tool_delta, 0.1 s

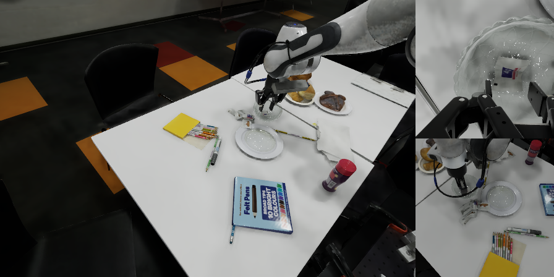R 309 567 769, 1 100 0, -97 0 -25, 48. Camera 603, 6 71 70, 100 -9 0

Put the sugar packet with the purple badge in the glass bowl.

R500500497500500500501
